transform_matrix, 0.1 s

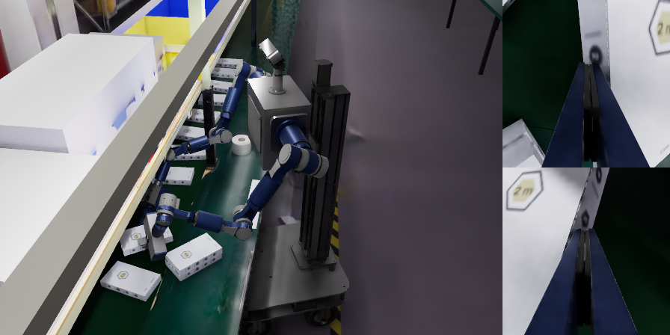R 632 107 87, 46 53 -71, 45 -83 -33, 0. L 613 233 85, 24 -52 -82, 9 -83 55, 0. Base. Camera 515 1539 1305, -19 -80 -56, -97 22 0
right matrix: 0.768 0.447 0.459 0.632 0.168 -0.832 0.529 0.107 0.618 -0.330 -0.714 0.087; gripper: 0.000
left matrix: 0.967 0.091 0.236 0.613 0.205 -0.831 -0.518 0.233 0.149 0.549 -0.822 0.085; gripper: 0.000
base: 0.000 0.000 0.000

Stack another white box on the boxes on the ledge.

right matrix: 0.760 0.495 0.422 0.615 0.191 -0.790 0.582 0.118 0.622 -0.361 -0.695 0.098
left matrix: 0.961 0.111 0.251 0.592 0.231 -0.823 -0.518 0.243 0.149 0.556 -0.817 0.096
